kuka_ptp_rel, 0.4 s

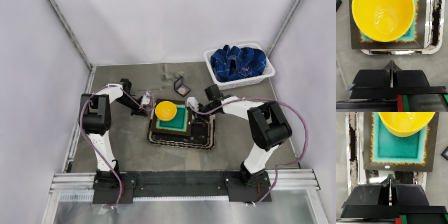R joints 23 100 55 -22 -38 -52, 296 -92 40, 5 70 -71, 99 -11 -4, 0. L joints -6 117 78 -55 46 92, 347 173 31, -12 -71 -69, -99 13 4, 0. Camera -167 7 938, 50 4 -86, -1 -100 -5

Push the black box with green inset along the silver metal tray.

R: PTP_REL {A1 0.35, A2 0.65, A3 0.00, A4 0.80, A5 0.03, A6 0.19}
L: PTP_REL {A1 -0.26, A2 0.02, A3 -0.56, A4 0.94, A5 0.10, A6 -0.58}
